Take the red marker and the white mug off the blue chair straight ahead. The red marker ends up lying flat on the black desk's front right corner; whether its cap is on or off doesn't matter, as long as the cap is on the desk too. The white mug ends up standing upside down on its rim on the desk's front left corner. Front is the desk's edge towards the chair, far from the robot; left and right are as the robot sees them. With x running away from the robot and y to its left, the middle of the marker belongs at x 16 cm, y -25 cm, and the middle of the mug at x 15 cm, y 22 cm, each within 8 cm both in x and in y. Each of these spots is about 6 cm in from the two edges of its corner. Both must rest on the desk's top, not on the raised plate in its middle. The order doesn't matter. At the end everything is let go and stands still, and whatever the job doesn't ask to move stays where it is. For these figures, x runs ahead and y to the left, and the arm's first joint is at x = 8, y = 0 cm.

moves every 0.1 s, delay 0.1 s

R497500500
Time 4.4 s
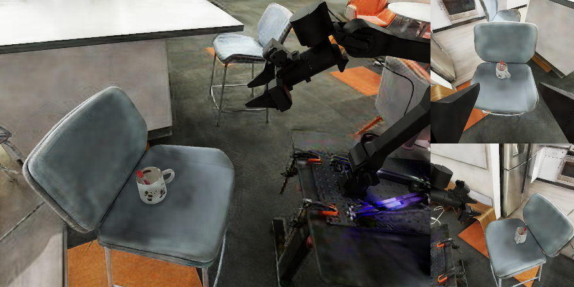C542 R525578381423563512515499599086

R489502502
R478505503
R467508504
R458511505
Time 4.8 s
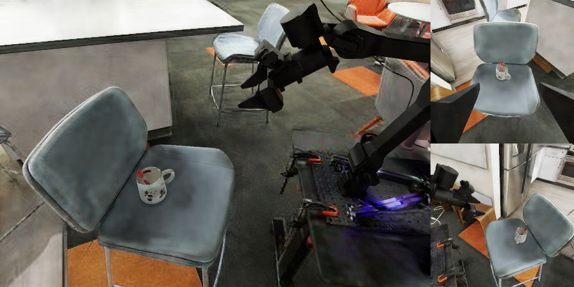C542 R520579381423563512515499599086

R450517506500499501500
R444524506
R440531507500499501500
R437538507
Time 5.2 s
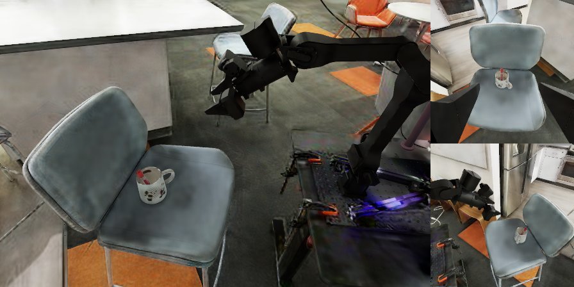C542 R498588384423563512514499599086

R438546507501499501500
R440553506
R444559505
R448563505500499501500
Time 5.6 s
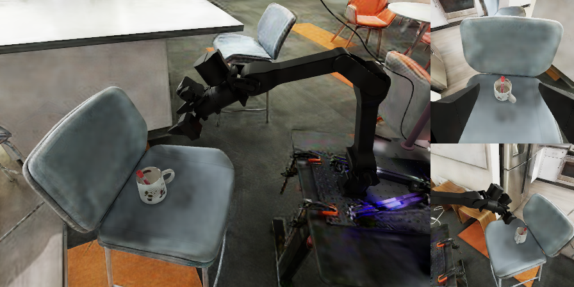C542 R474609386423562511513498599086

R455567504
R462566503500499502500
R470564502
R477559501
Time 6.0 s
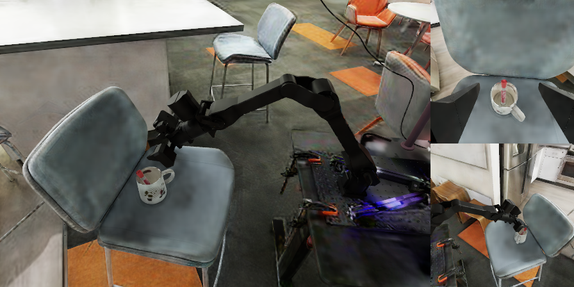C542 R459633388422562511513498599086

R483551502
R487542499500499501500
R491531500
R495518500
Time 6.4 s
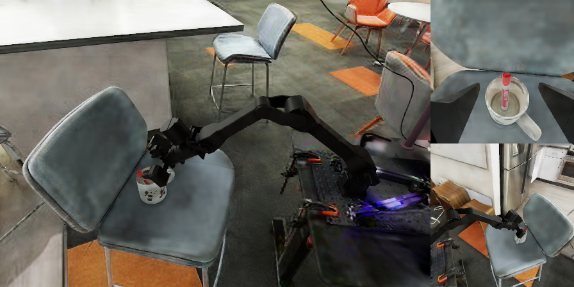C542 R452656388422561510512498599086

R498506500
hold
hold
hold
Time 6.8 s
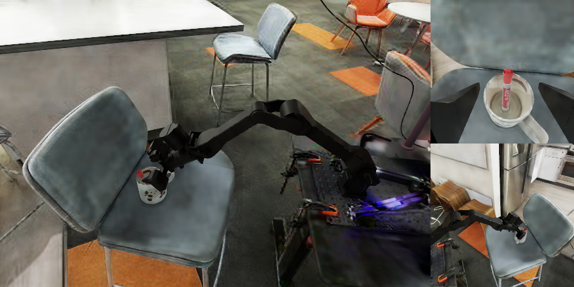C542 R451660388421561510511498599086

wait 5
R495503502500500500465
R490505503500500500465
R488506502500501500480
R492504501
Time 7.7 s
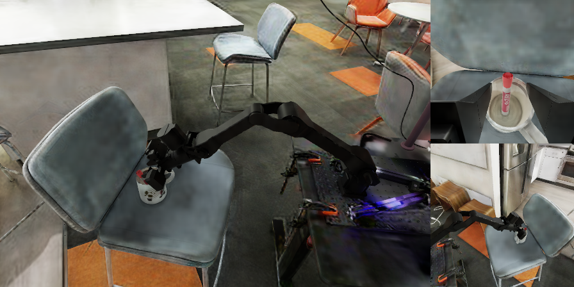C542 R449660388421560510511498599048

R493504500500500500487
R492505500500500500480
R492506501
R492505501500500500507
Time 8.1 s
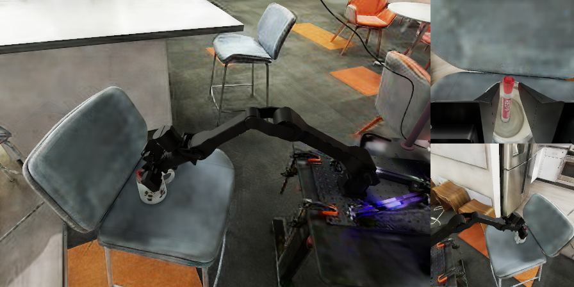C542 R446662389421560510512498599031

R495503500
R496503500
R495504500
R497503500
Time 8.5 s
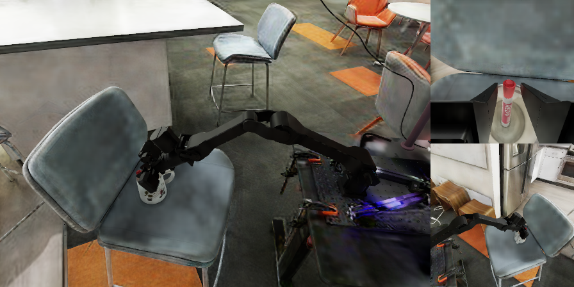C542 R443664389421560510512498599033

R499501501500500500467
R500502500500500499467
R500500500500500500481
R500500500500500500487
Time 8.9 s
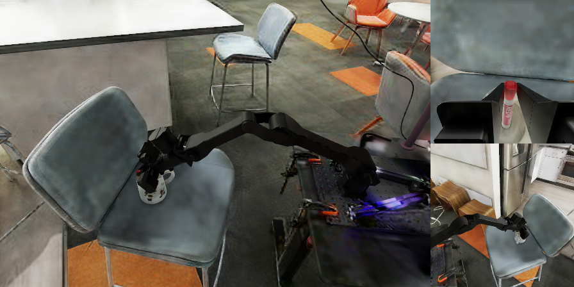C542 R443664389421561510512498599014

R501501499500500500487
R500501500500500500487
R501497499
R501492500
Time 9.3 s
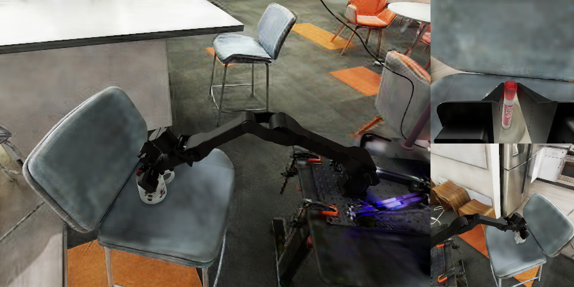C542 R443664389421561510512498599014

R502490500
R502488501
R501488500
R501490500
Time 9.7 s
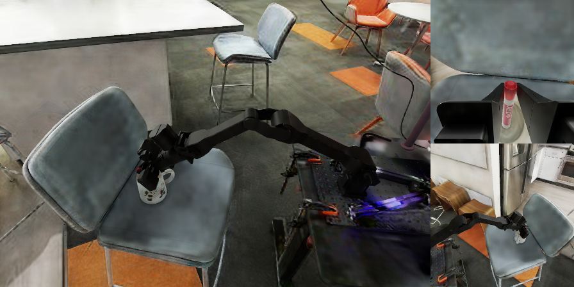C542 R444661389421561510512498599014

R501494500
R500497500
hold
hold
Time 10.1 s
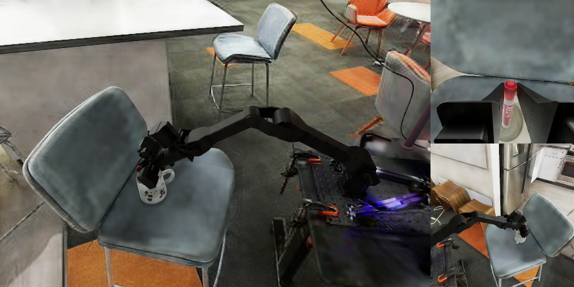C542 R444659389421561510512498599014

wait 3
R499483500500500503490
R497447500501500510490
R498418500502500515490
R500425499502500514490
R501464500501500507490
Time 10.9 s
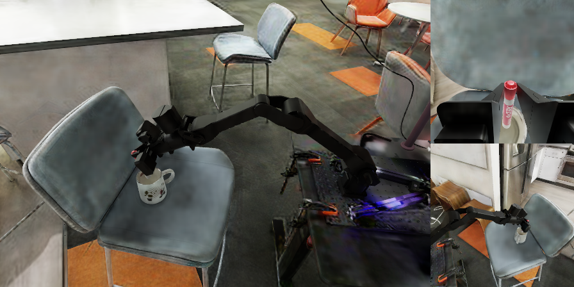C542 R442637389414549511512498599014

R501494499
R501504500
hold
hold
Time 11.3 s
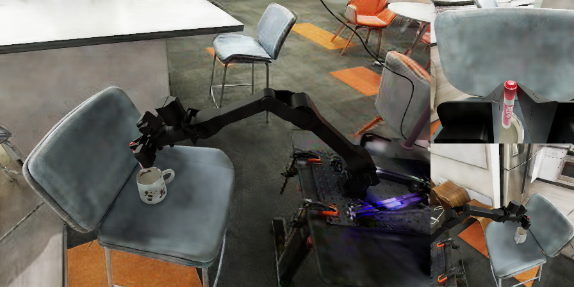C542 R443632389412546511512498599014

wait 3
R502501505499501500490
R508501518497504498490
R518504540493509496490
R529506560489514494490
R542509575486519493490
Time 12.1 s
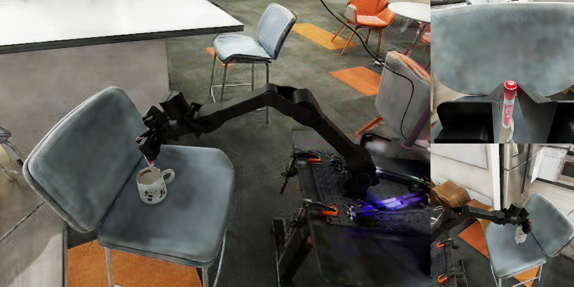C542 R446633396414549515518502598014

R556509586483524492490
R571511592480528492490
R587512592478532493490
R603512587476536494490
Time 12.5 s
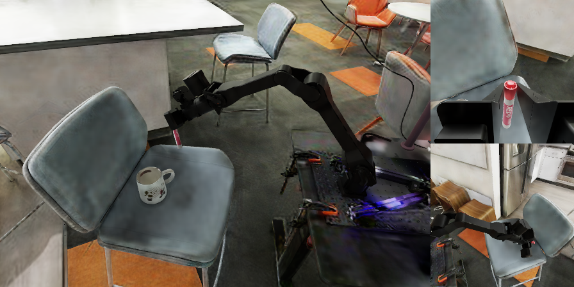C542 R467636429427562528549519585014

R616512578474539495490
R627513564472542496490
R634512547472545498490
R637512529472547499490
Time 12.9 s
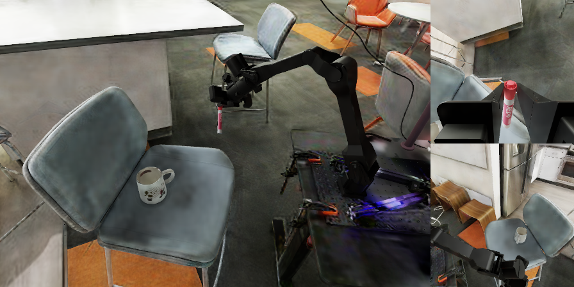C542 R512640461451579537586536537014

R634511509472548501490
R627509491473548503490
R618508475474548504490
R605508463476547504490
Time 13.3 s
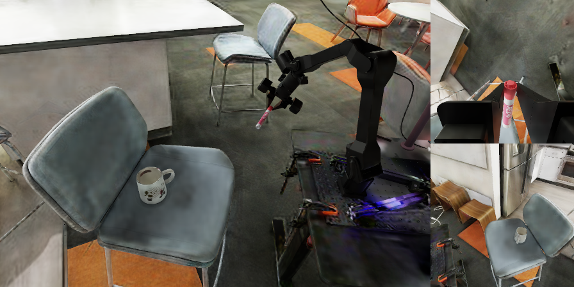C542 R572643465476593528581535453014

R589507454477545504490
R574504450479543505490
R559503449482540505490
R545503451484535505490
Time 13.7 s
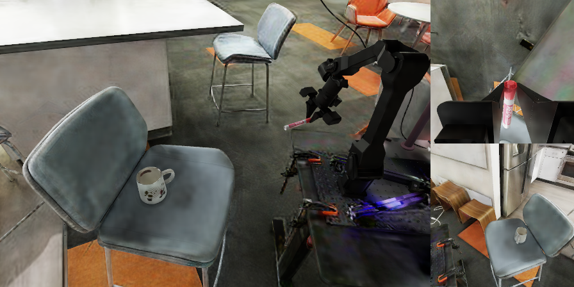C542 R606644447483598512534517408014

R533502456486530505490
R524501464489524504490
R515500474492517503490
R508500484496510502490
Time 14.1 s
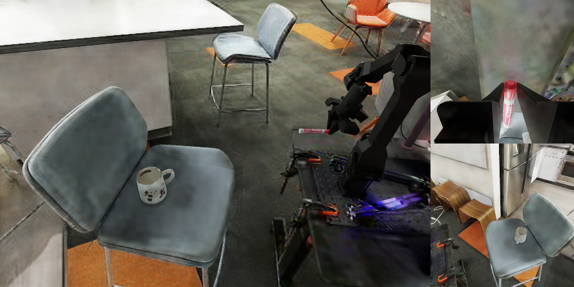C542 R618644432480598502498502400014

R502500493498504501490
hold
hold
hold
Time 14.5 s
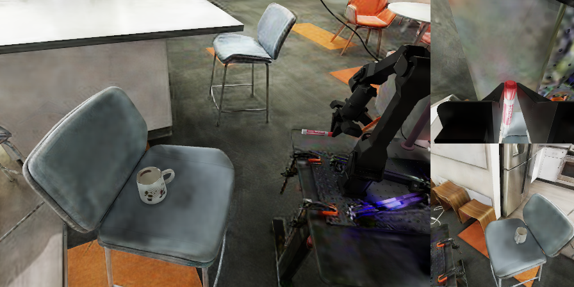C542 R620644429479598500490498401014

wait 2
R500507501
R500513501501500499490
R499513500
R500513500
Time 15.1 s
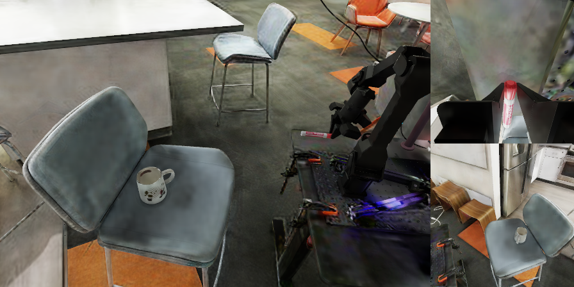C542 R619647429479598501490498401014

R500514501
R500511500
R500506500
R500504499
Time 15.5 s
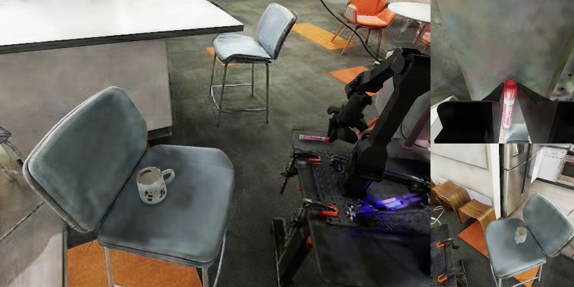C542 R619652429480598501490499401014

R500502500500500500521
R500501500500500500521
R500501499500500500519
hold
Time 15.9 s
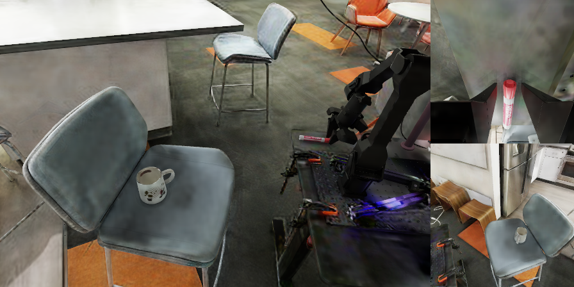C542 R619652429480598501490499401035

hold
hold
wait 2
R500494501
R500488500
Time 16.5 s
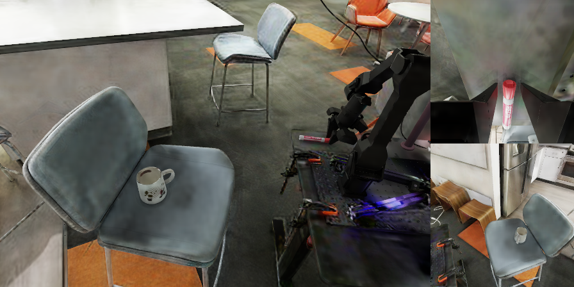C542 R619652429480598501490499401033

R500487501
R498488502505496498509
R495488505510492496509
R496490505509493497500
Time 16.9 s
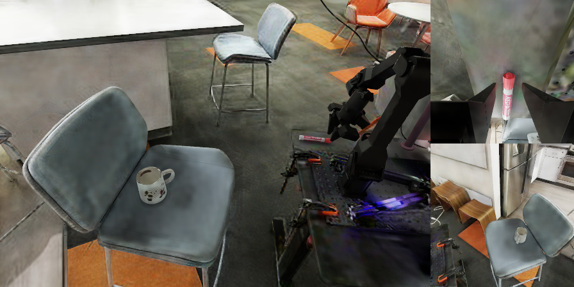C542 R619647429481598505493503400040

R495493505509493496507
R494494505511491495507
R492493505514489494513
R493492506515489494508
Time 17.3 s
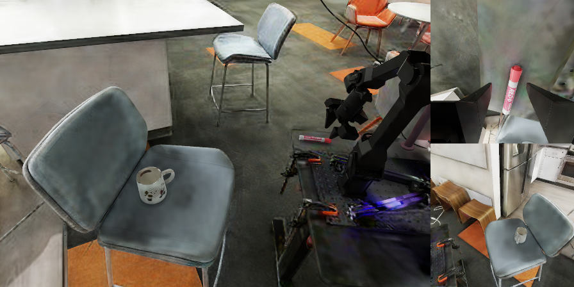C542 R617644431486598517505518402052

R492493506514489494513
R492493506514490494507
R492492506515490494513
R492492506515490495508
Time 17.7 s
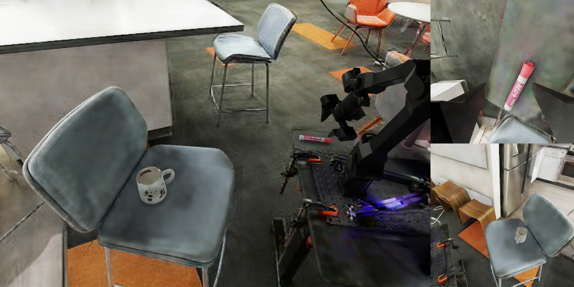C542 R613641434490593535521536409068

R491493505514490495513
R491493505514491494507
R493494504512493495509
R495495503509494497500
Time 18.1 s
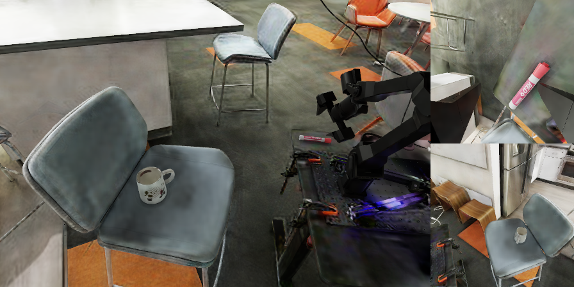C542 R610638436491585551536551422083

R498497502504497499500
hold
hold
hold
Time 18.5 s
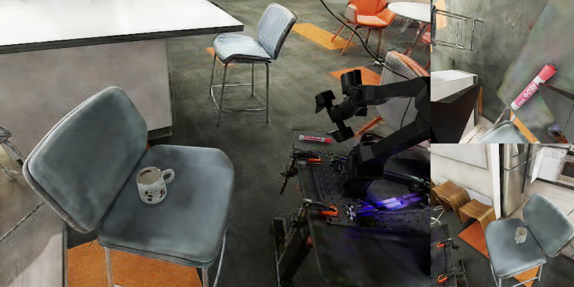C542 R609637437491583556540554426085

R498500502501499500500
R491499507502495499500
R482497516504488498500
R471495523506482497500
R460494529508477496500
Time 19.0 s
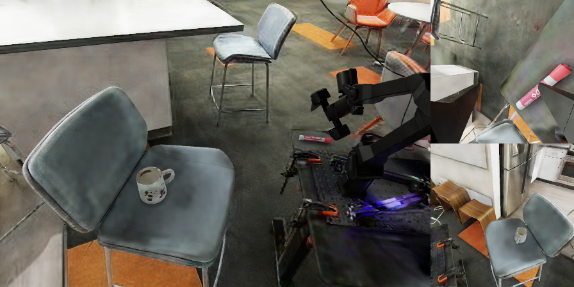C542 R605637441486581557548556433085

R449495532510473495500
R438496532513469494500
R426499530515466494500
R415503524517463495500
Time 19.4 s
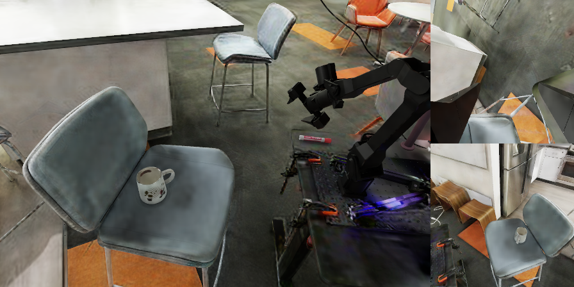C542 R583636453468574560572560465085

R405507516518461495500
R399511504520460496500
R394515491522460497500
R394520477523460498500
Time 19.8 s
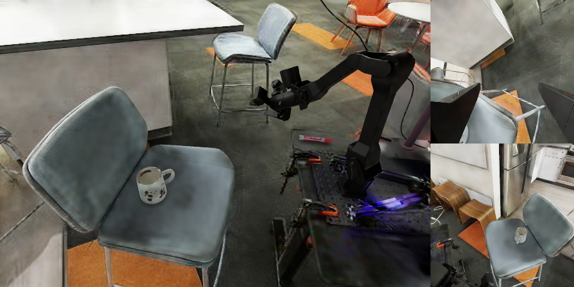C542 R545640458441562552579556523085

R396524463524461500500
R403527450524462502500
R413530439524464503500
R424532431523467504500
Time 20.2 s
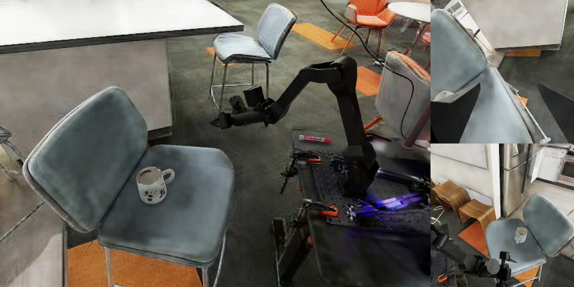C542 R505651442418548530551540576085

R437532427522470506500
R450531426520472507500
R462528430518475507500
R474526438515480506500
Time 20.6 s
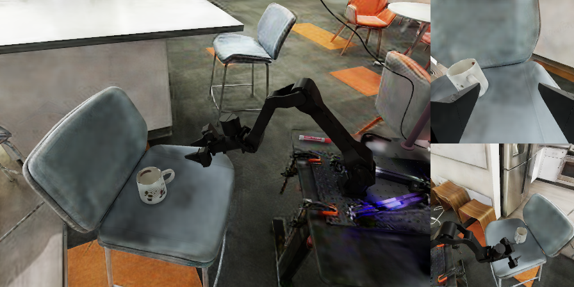C542 R482664413407535505511517598085

R482521447512484506500
R489514461508488505500
R494509477505493503500
R498503491502497501500
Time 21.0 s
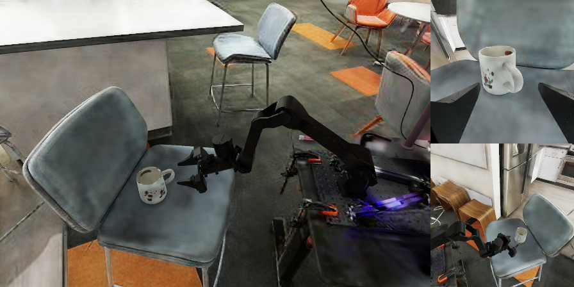C542 R475671395405529489490503599085

R499501498
hold
hold
hold
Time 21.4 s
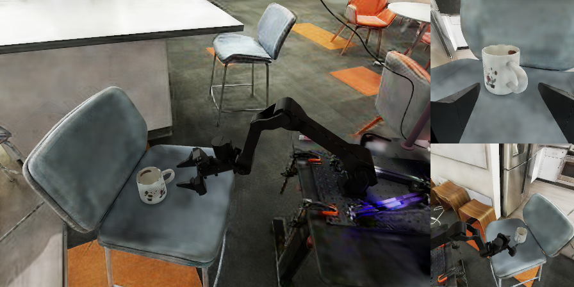C542 R475672394405529488488501599085

hold
R496502498
R492503498
R490504498
R489503499
R489504499
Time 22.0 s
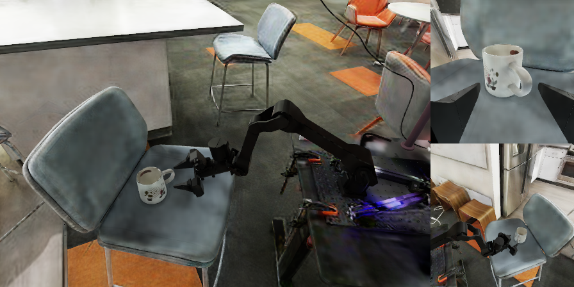C542 R472673393405529488488501599085

R489503498
R489503498
R489503497
R492504495
